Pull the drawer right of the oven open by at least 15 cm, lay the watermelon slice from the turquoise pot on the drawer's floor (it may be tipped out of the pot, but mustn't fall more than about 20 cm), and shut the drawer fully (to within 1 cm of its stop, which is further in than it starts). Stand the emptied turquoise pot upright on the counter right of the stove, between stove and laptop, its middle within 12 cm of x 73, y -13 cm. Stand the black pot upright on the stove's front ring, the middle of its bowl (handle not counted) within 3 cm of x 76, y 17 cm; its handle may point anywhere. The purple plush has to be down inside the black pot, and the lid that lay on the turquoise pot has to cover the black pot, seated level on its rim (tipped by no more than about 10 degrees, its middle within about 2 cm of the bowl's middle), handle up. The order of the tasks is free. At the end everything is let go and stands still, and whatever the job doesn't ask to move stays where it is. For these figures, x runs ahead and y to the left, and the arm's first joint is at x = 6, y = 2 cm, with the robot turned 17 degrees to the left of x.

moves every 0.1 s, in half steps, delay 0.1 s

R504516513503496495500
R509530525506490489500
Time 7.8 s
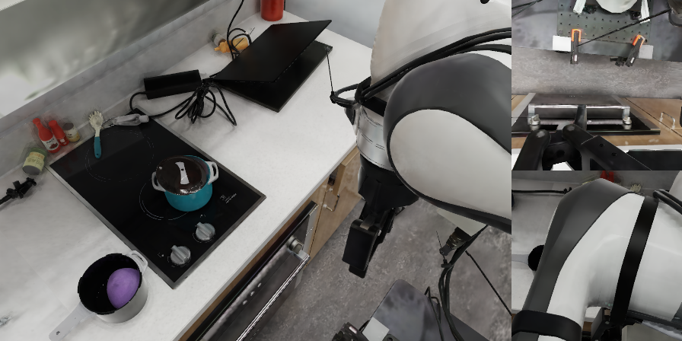C553 R543623304502597475442481420088e612561225

R515552544509484482493
R519566559515478476493
R517570563515476476500
R516572565514474473500
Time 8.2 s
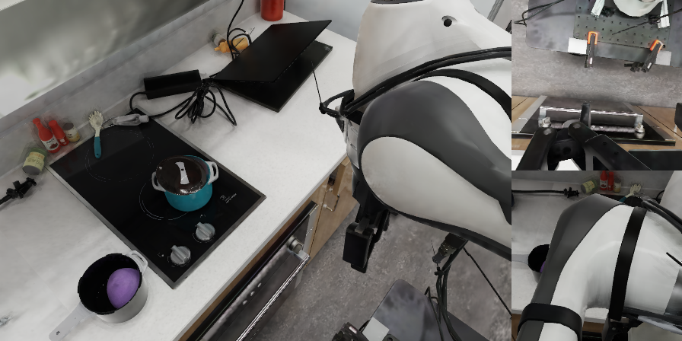C553 R545630309511597480446489417081e609559228

R518572566515472472500
R515564562514474473500
R515566562512472472492
R513566566512470472492
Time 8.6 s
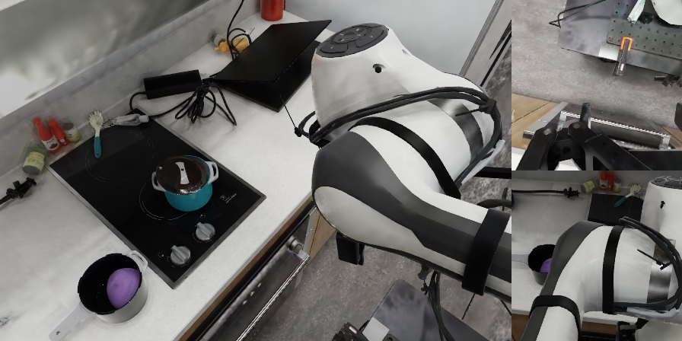C553 R548640318526596488455501411080e603556233

R511558557511474474494
R510560559512472472500
R511562562513470471500
R508552554510474476500
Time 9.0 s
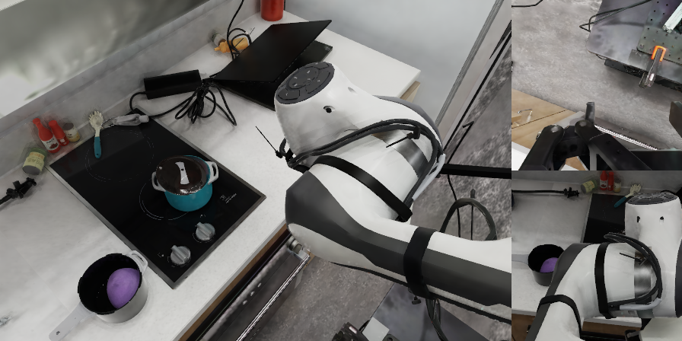C553 R550650326540592498467512406073e597553239

R507556556509472473492
R509560561510468472492
R506548550509474478495
R506554553508472475500
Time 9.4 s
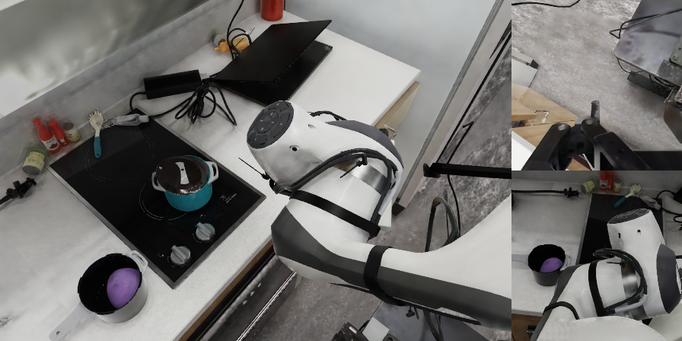C553 R552658334551586509483520404064e589551245

R505558559512468472500
R505544547509476478500
R505550547510474476493
R505552555514472473493
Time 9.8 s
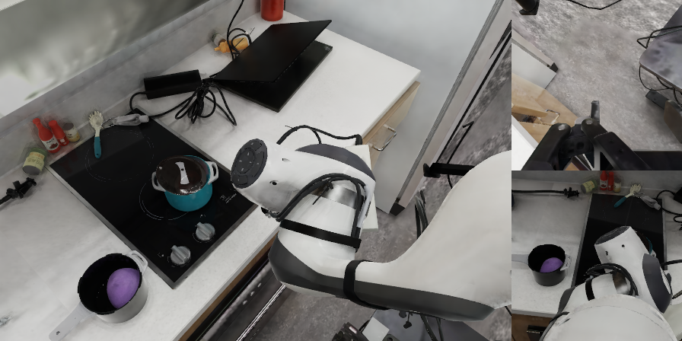C553 R553666341559578520500524403063e581551251

R508560563516466470491
R510568564516464470500
R512570563514462469493
R513570561513460471500
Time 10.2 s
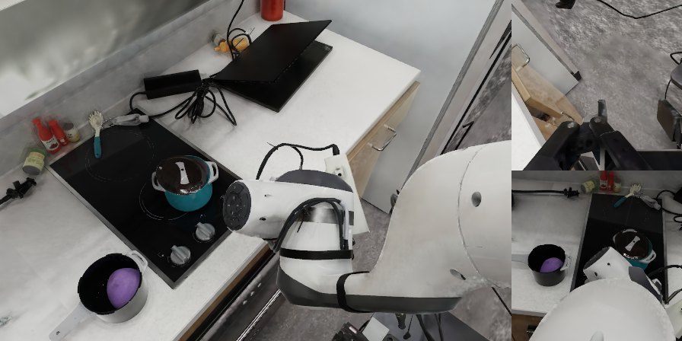C553 R555674349566566536522529407053e573552259

R513568561514460473500
R514566559513458475500
R515566557512458477500
R516566556512458477500
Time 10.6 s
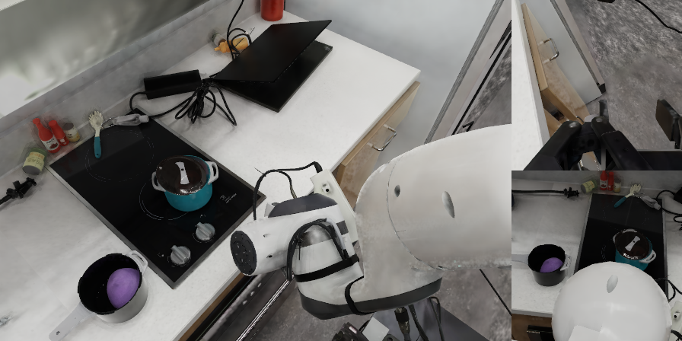C553 R558684358566553554546528416050e564555268

R518566557513458480500
R518568557513456480500
R516570556512456481500
R516568556512456481500
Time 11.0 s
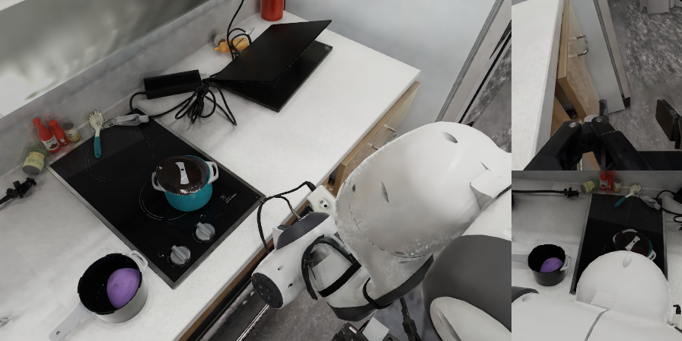C553 R560693366557541572568525432050e556560277

R513566558513456480500
R509564561515456481500
R502566566515456481500
R495570570515456481500
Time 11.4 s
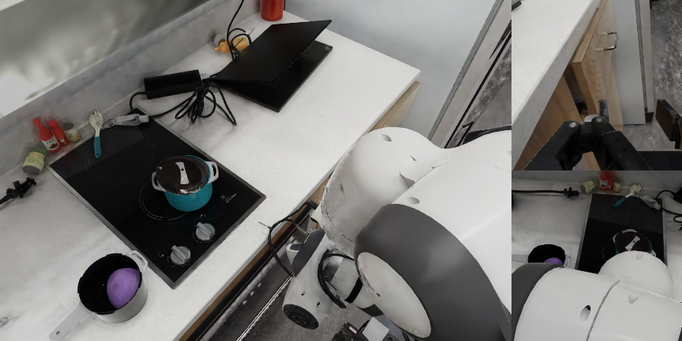C553 R562702373542531585585519451050e548567286

R491570579515460483500
R488568584515462485500
R488560579513468489500
R492546577510476494500
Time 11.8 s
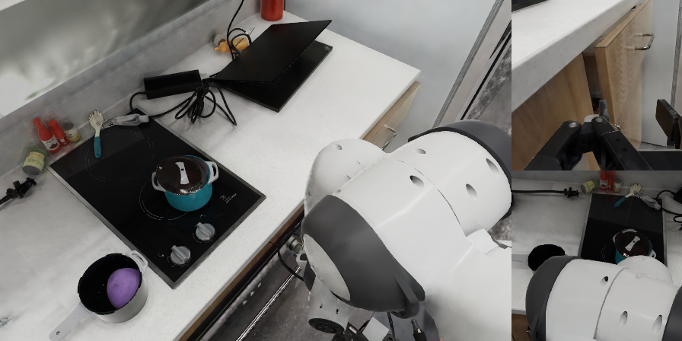C553 R561711383525522594595512472050e540579296

R495534570507484499500
R496520563505490503500
R496512555504492505500
R498508546503494504500
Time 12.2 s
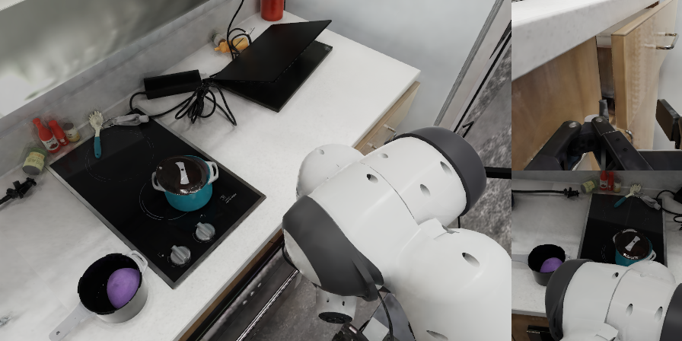C553 R560716391518519597598509480050e537587302

R499508538503494504500
R500510531500496504500
R500510530500496504500
R501510528500496504500
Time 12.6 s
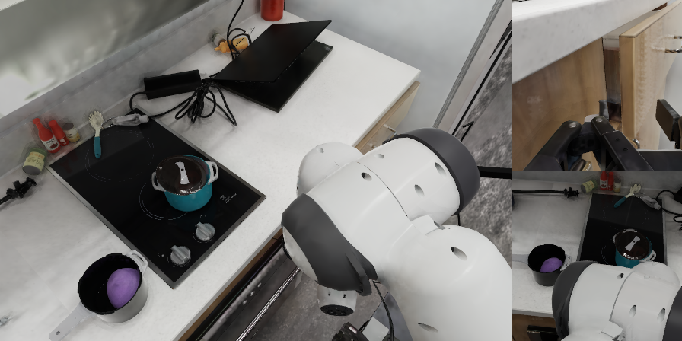C553 R560717396516518597598509482050e537590304

R503510529499496506500
R501508523499496506500
R502508517e495510502
R502506513e494506499
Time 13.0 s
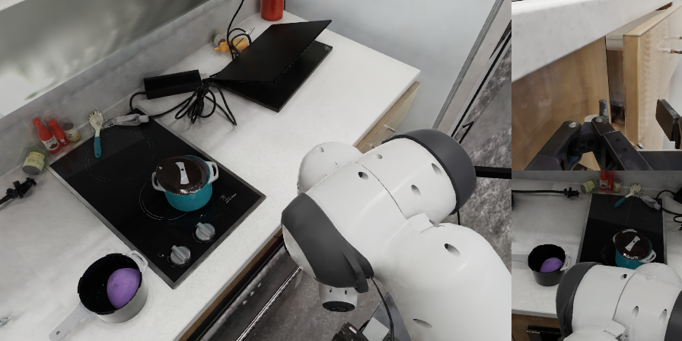C553 R560718398514517598598509484050e537591305

R500504509
R496502507
R496502507
R496502507
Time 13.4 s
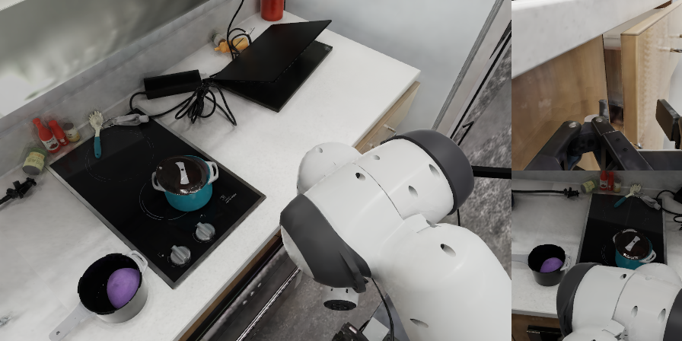C553 R561718399514517597598510484050e537592305

R498502504
hold
hold
hold
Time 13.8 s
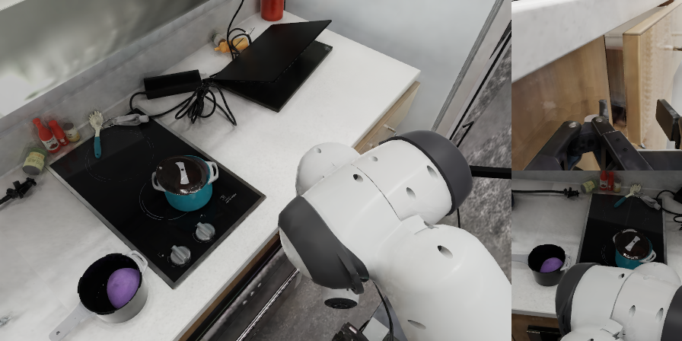C553 R560718400513518598598511485050e537592305

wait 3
R503496511
R506496519
R510492537
R514492550
R523494555
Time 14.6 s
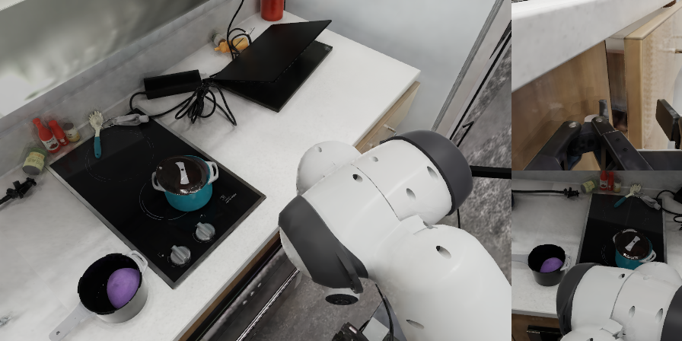C553 R561718403513518598598511485050e537592305

R530496556
R534500552e507518517
R533502549e503522515
R520504535
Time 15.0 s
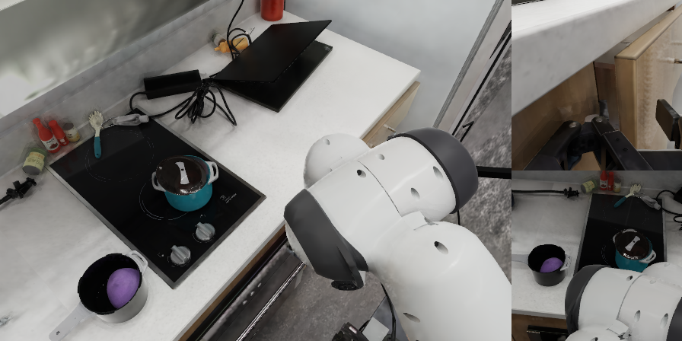C553 R565716410513518597598511485050e539593307

R508506520
R504508505500502500500
R508506493
R524504479498506499500
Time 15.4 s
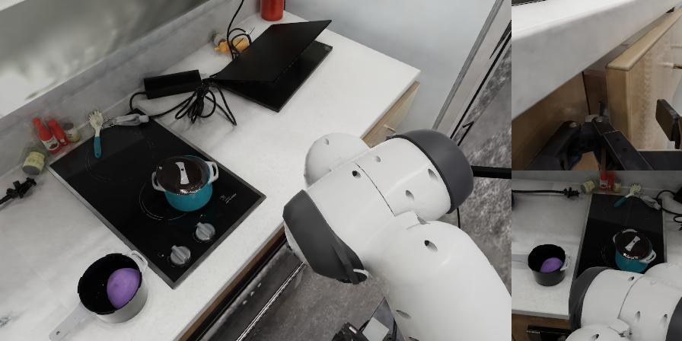C553 R567717413513518598598511485050e538595308

R539502464498508499500
R560500445498514499500e491490486
R581498427498520499500e492486485
R577498430499520497500
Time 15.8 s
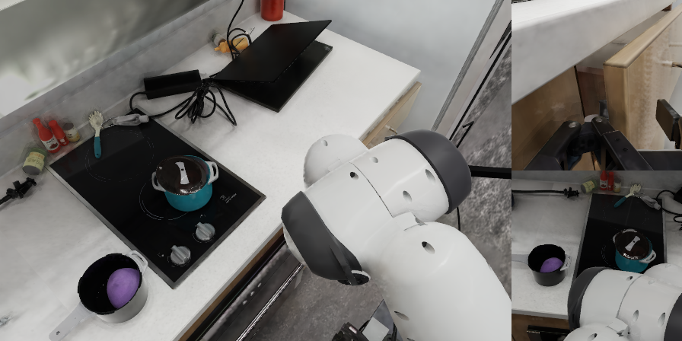C553 R570717411514518597598510484051e538595308

R583496422497524496500
R590492418497526496500
R585488423499526497500
R591486416499528497500
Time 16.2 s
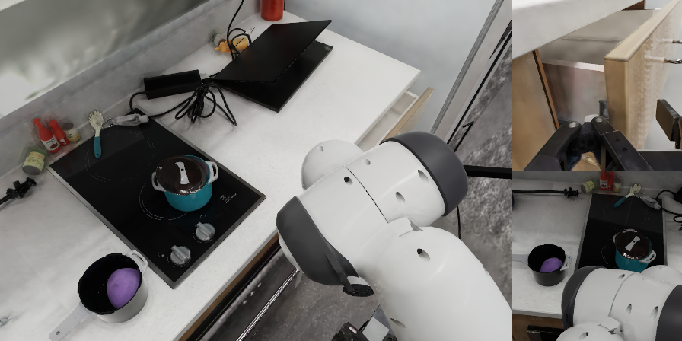C553 R578718403521520596597509476051e536594306

R593484413500530496500
R593482413500530496500
R576482427500526496500
R568480434500522496500
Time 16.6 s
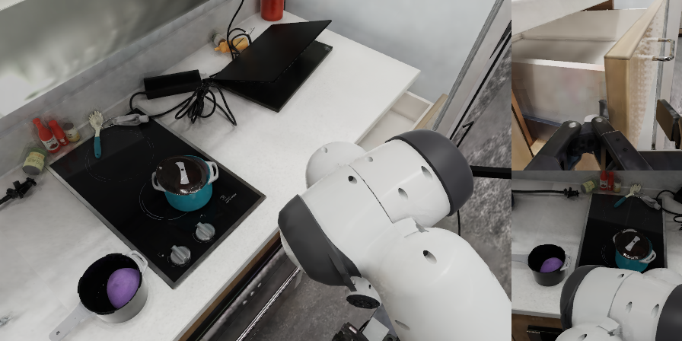C553 R588718395531521593594507467051e537593306

R559478443500520496500
R554478447500520496500
R550478452500518496500
R546478454500518496500
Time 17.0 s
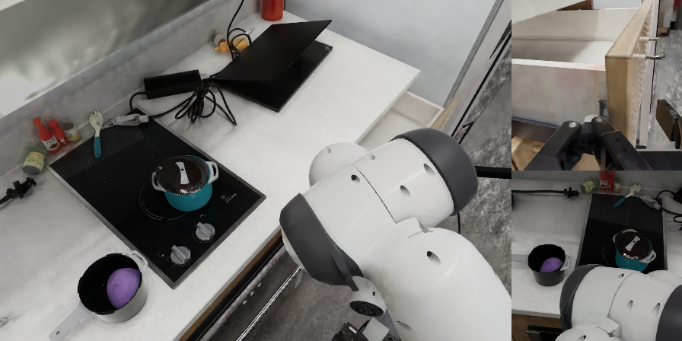C553 R594718389537522590592506461051e537592305

R542476459500516496500
R539476459500516496500
R538476461500514496500
R537476463500514496500
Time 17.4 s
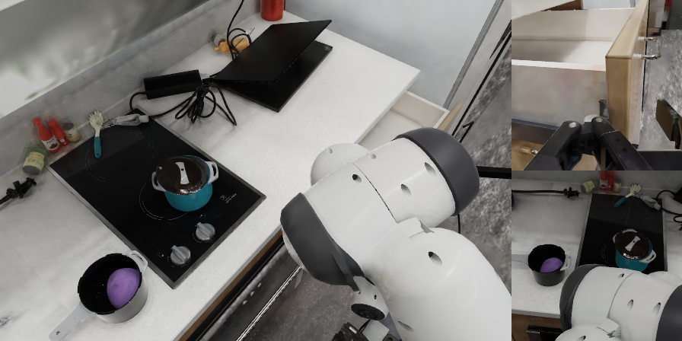C553 R597718387540522589590506458051e537592305

R535476462500514496500
R531476466502514496500
R526476471502512496500
R525476474502510496500
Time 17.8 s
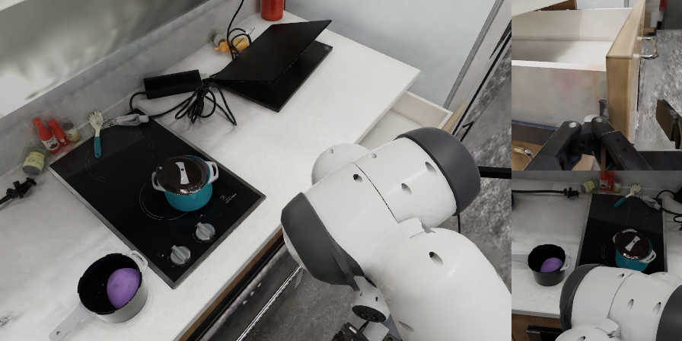C553 R598718385542522588590505456051e538591305

R522476475502510496500
R521476477502510496500
R521476477502510496500
R520478479502508496500
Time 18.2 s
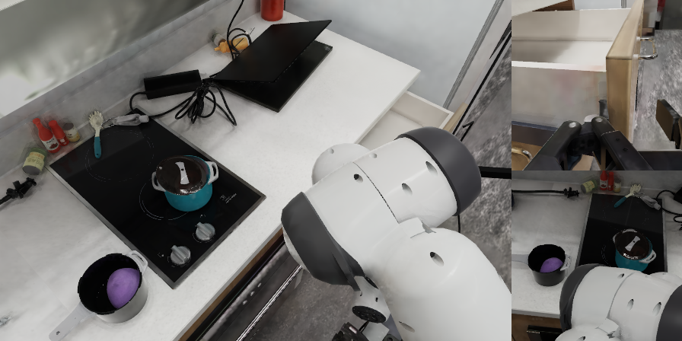C553 R599718384543522588589505455051e538591305

R515482485500506496500
R508488493
R503494499
R500498504
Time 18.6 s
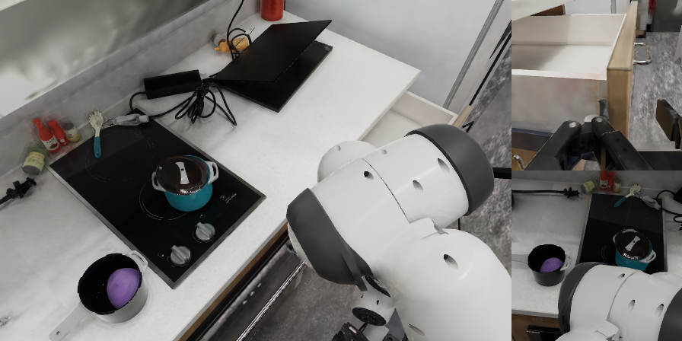C553 R602715381546521586588504452051e539588304

R497502505
R497506505
R497506505
R497506505
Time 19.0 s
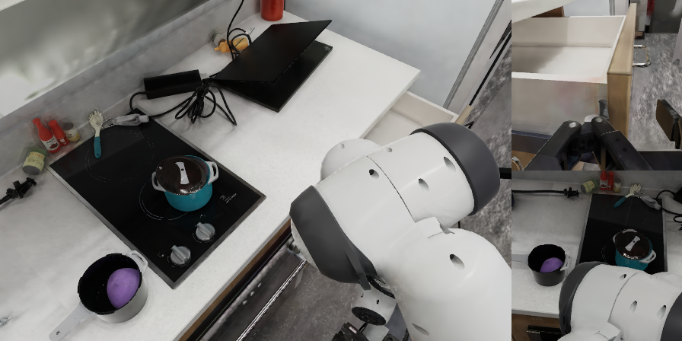C553 R602714381547521586587504451051e540588304

R497506505
R497506505
R487506495
R479506484
R462506465
R447504446
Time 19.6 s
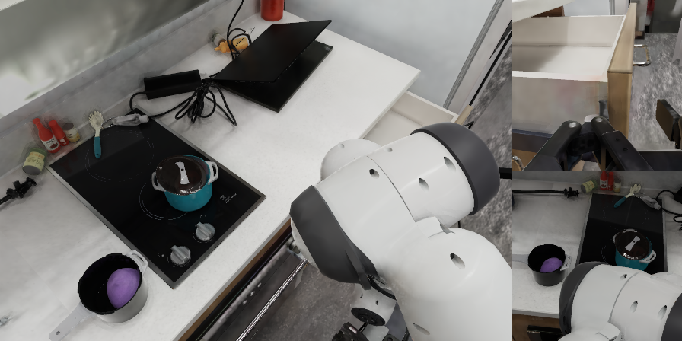C553 R601715380547521586587504451051e540587304

R428484452502508513500
R413460464503518524500
R404442477505526534500
R402434481503532542500
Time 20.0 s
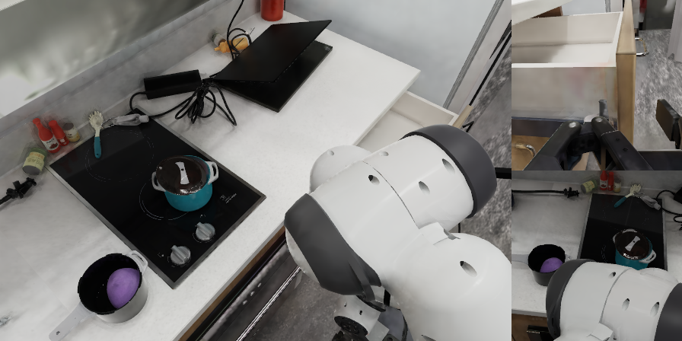C553 R593714375551521583584510446051e539584300

R404432482501534546500
R405436480501534546500
R405442480501532546500
R404448482503532547500
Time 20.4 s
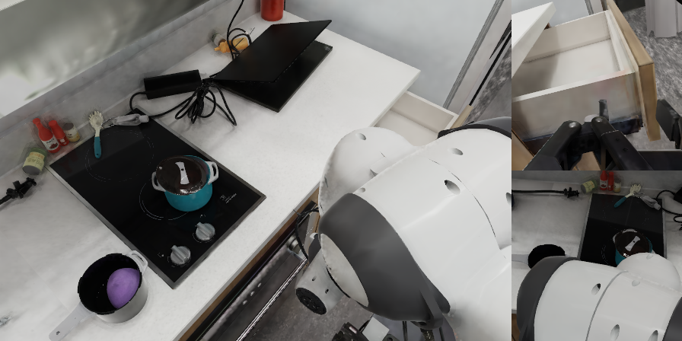C553 R581704374561530574568528432051e545571290

R402454485503532547500
R400458489503532547500
R399460490504532545500
R398462492502532544500
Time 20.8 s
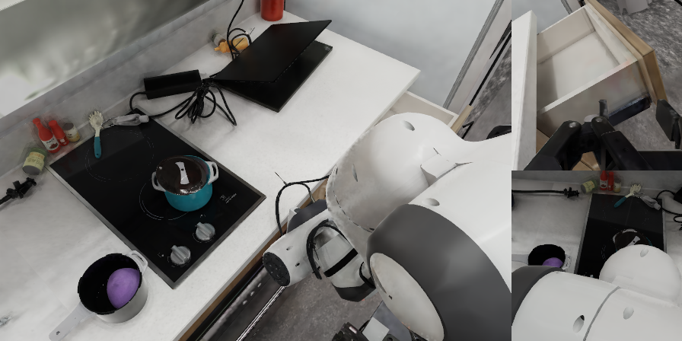C553 R569696372566542562546543422051e552564282

R396466496502532544500
R395468498503532542500
R395468502503532542500
R394468501503532542500
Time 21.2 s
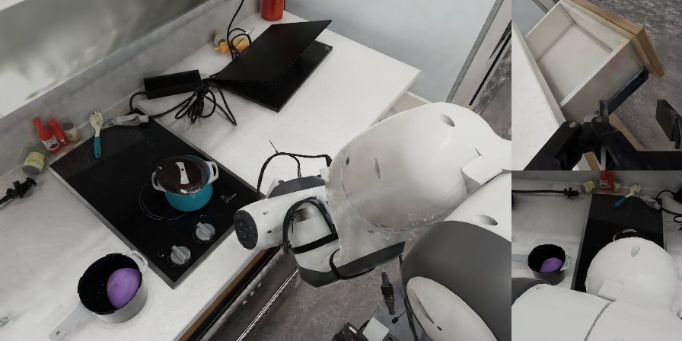C553 R557690371567555550520552417051e555560278

R393466503503532542500
R390464504503532542500
R418476502502520530500
R416472501502520530500
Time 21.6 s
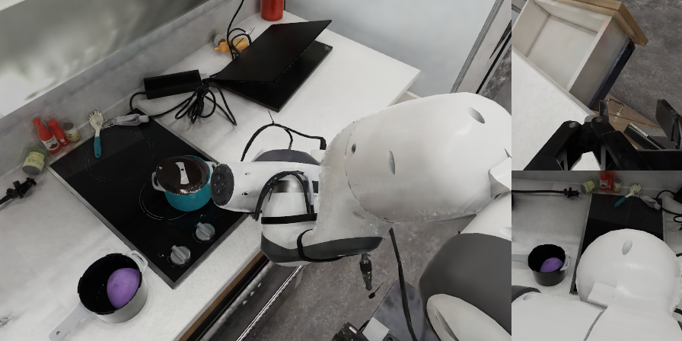C553 R544684372562568539494554416051e557559275

R412470500503524533500
R397460498502528539500
R387452500501528541500
R385448501500530543500
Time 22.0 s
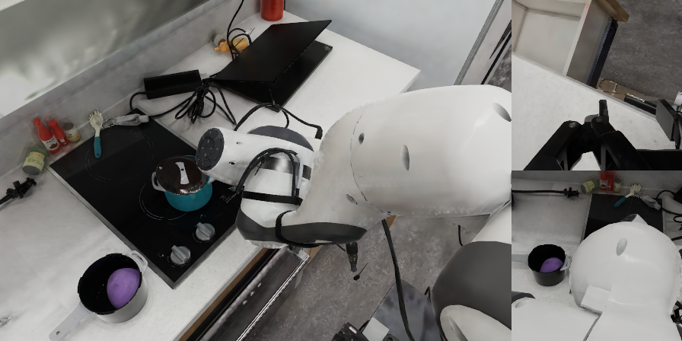C553 R533678372554578532472552419051e558558274

R386448502498530542500
R391452502497530541500
R393456503496528538500
R419472501497520528500
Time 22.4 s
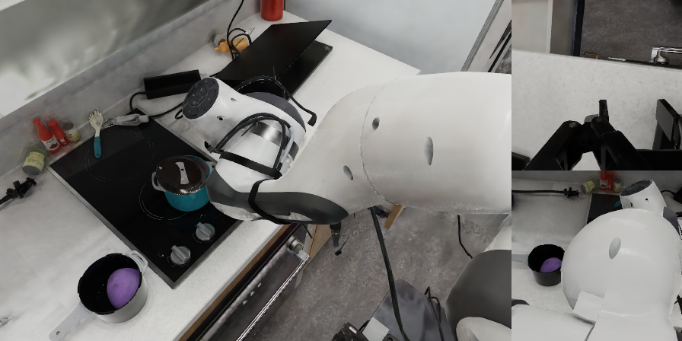C553 R518669373539589524448542426051e559557273

R417476500494520529500
R411478499493524530500
R424484499493520526500
R415484503492522528500
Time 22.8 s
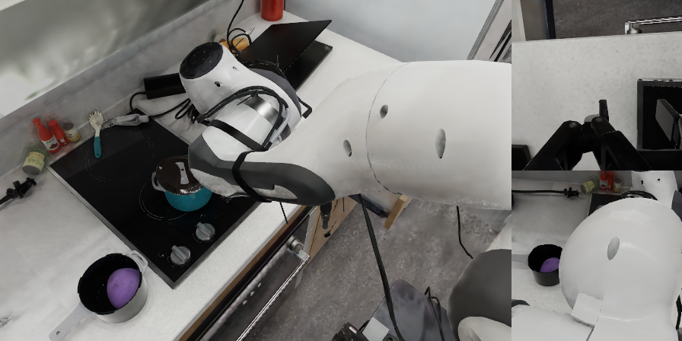C553 R508663374525595518434531432051e559557273

R406486503489524530500
R421494504491520522500
R413496507490522524495
R404500507487524529495
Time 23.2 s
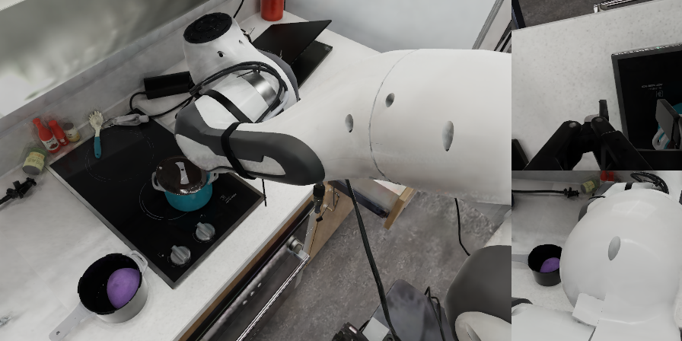C553 R499659374512599513423517438050e559557273

R391502506482530534495
R386502511482532536500
R411510510485524524500
R417516509486524522500
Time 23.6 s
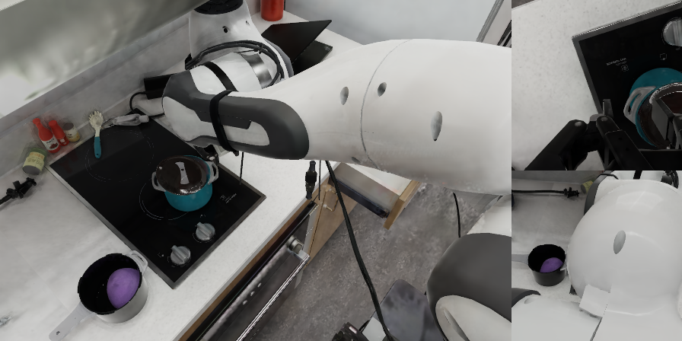C553 R487655374494600505415498447043e557559276

R419520505485524519500
R419520505485524519500
R434520506488518514500
R439520504489516512500
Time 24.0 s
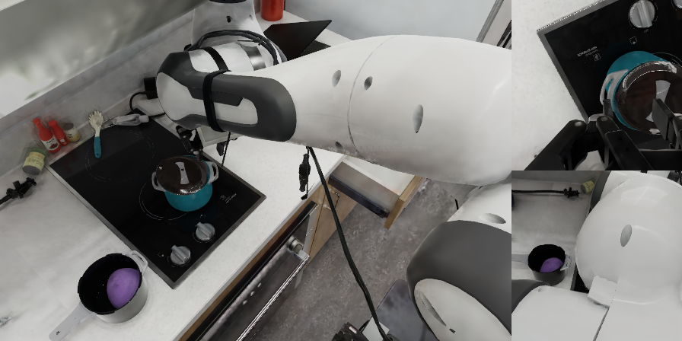C553 R479655375483599499412485456043e555560279

R444522505490516511500
R444522503491516509500
R447522502491514509500
R449522503492514507500
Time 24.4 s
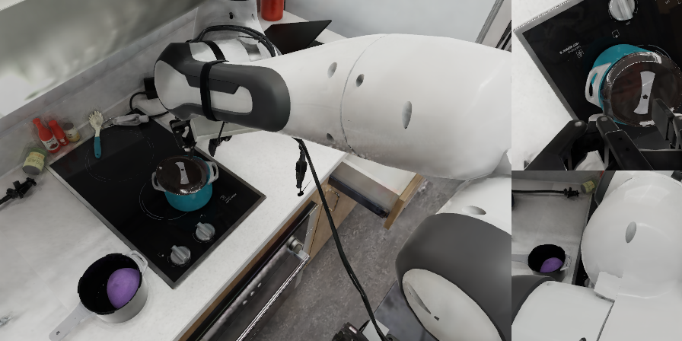C553 R474655375477597496411477461043e554562281

R451522504492514507500
R451522504492514507500
R453522503493512505500
R461522502495510504500
